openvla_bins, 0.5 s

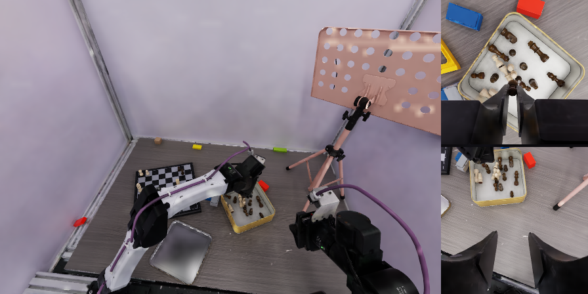R 227 223 578, -23 -22 95, 97 -16 20, 45. L 104 175 817, 33 17 93, 85 37 -37, 11. Camera 828, 3 -71 -71

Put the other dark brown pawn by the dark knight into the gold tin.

128 128 128 128 128 128 134 155 147 141 130 140 139 0
